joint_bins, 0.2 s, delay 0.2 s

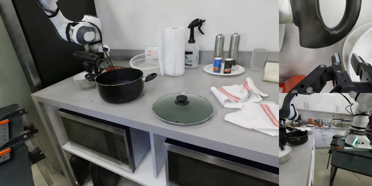R joints -3 47 25 -103 -11 143 -11, 579 263 58, -13 19 -97, -57 79 23, 26. Camera 265 -673 385, 50 75 -43, 80 -59 -10

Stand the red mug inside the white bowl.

125 120 131 128 131 120 126 102
